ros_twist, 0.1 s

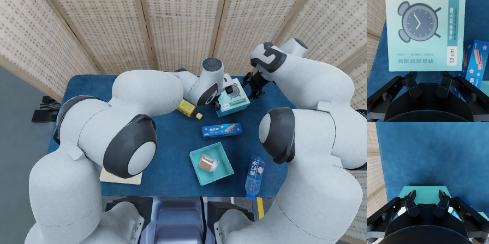R 655 -320 85, -11 31 -94, -92 -38 -2, 67. L 585 -145 78, 7 -19 -98, -92 -38 1, 66. Camera 163 -1 857, 36 1 -93, 6 -100 1

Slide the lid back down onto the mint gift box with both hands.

right_twist: {linear: {x: -0.117, y: 0.024, z: 0.219}, angular: {x: 0.00, y: 0.00, z: 0.00}}
right_gripper: {position: 0.067}
left_twist: {linear: {x: -0.120, y: 0.026, z: 0.217}, angular: {x: 0.00, y: 0.00, z: 0.00}}
left_gripper: {position: 0.067}
